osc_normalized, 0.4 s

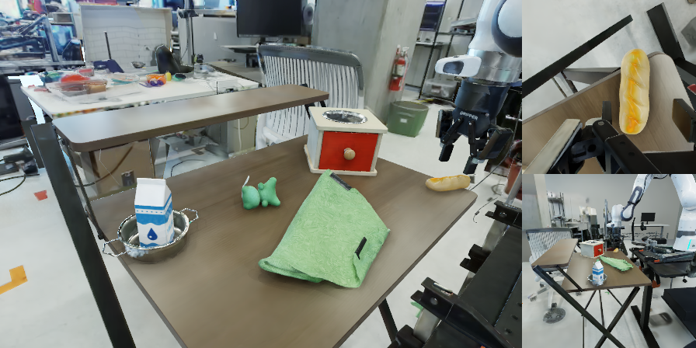R 476 -244 56, -1 0 -100, -92 39 1, 59. Camera 280 442 312, 68 -57 -46, -62 -78 5

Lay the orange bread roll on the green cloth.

[-0.009, 0.008, -0.133, 0.000, 0.002, -0.005, -0.34]
